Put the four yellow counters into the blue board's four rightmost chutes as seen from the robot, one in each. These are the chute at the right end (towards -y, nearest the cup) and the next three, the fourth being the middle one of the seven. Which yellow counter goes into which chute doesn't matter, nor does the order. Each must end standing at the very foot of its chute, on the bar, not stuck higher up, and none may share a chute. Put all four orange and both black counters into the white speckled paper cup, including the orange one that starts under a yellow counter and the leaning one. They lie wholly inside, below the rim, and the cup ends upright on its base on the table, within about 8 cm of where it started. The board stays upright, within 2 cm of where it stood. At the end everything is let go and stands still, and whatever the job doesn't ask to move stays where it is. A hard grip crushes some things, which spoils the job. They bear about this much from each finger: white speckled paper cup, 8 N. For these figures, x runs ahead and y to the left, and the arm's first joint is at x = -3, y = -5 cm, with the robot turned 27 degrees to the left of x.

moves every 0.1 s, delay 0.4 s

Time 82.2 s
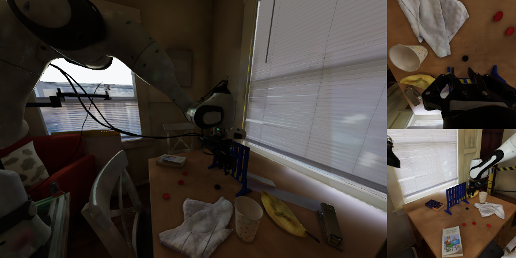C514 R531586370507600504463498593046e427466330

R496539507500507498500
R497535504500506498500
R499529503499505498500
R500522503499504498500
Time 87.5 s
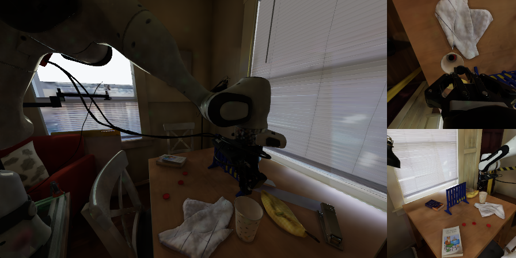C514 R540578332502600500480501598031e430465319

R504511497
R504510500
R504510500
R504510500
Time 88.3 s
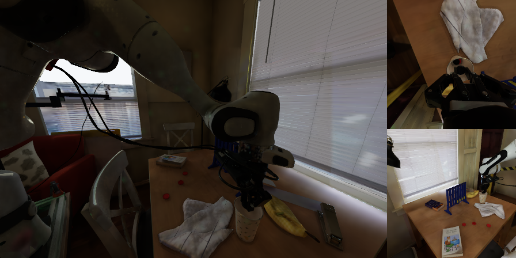C514 R540588327499600499480500598031e433469319

R503501501
R503500501
R503499501
R503499501
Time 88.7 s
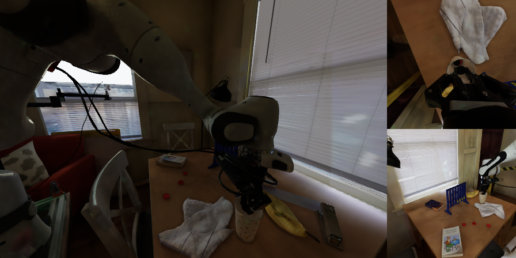C514 R540590327499600499480501598031e434470319

R502500500
hold
hold
hold
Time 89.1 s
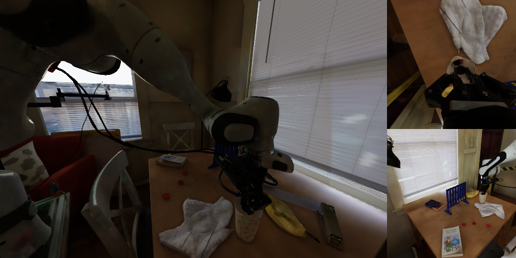C514 R540590327499600500479500598031e434470319

hold
hold
hold
hold
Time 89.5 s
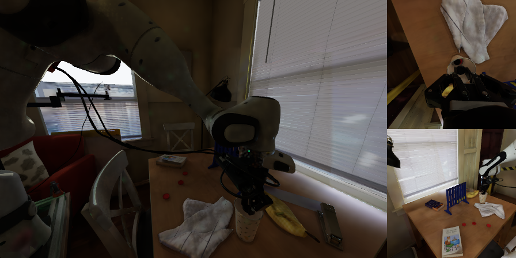C514 R541590326499600500478499598031e434470318

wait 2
R500499500500500500515
R500499500500500500515
R500499500500500500515
R500499500500500500508
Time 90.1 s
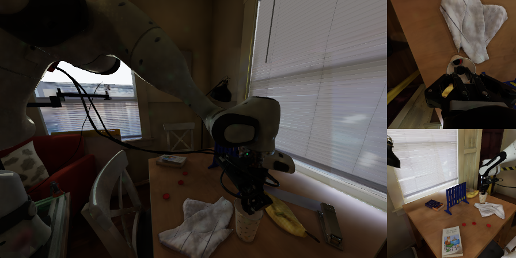C514 R541590327499600501478499598031e435470318

R500490500
R499481500
R493466505
R485454510
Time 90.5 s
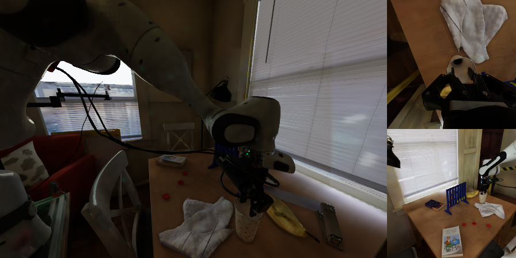C514 R541590327499600501478499598046e434470318

R471460520
R460471527
R451485532498501503500
R456494522497501503500
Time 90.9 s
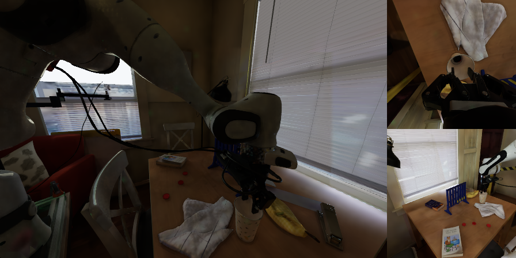C514 R543585328501600502478499597046e433468318

R457500520497501502500
R458504519497502501500
R455506522497502500500
R462504517497502500500
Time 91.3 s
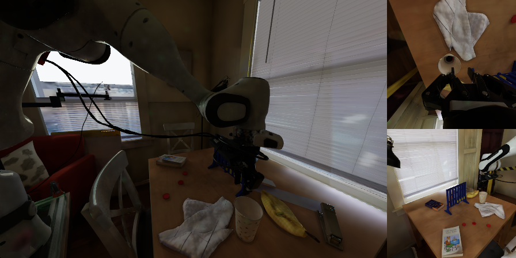C514 R535578338500600503477497597046e427463320

R461505518
R461505519
R458508522
R464505516
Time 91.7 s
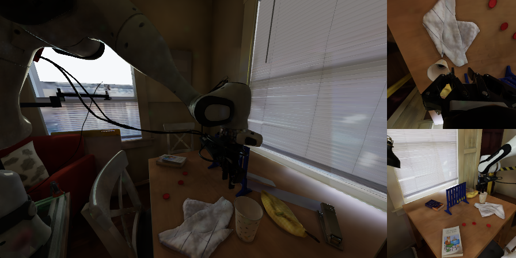C514 R527580345499600503477497597046e424460322

R463507517
R462508518
R459510521
R465507516
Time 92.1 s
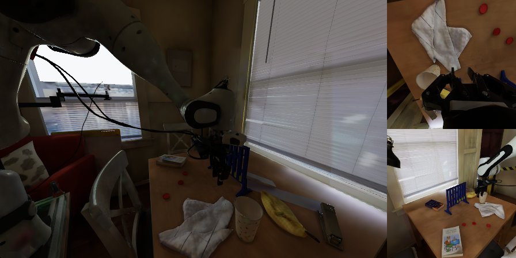C514 R519583353498600502477497597046e420458324

R465508516
R464509517
R461512520
R467509515
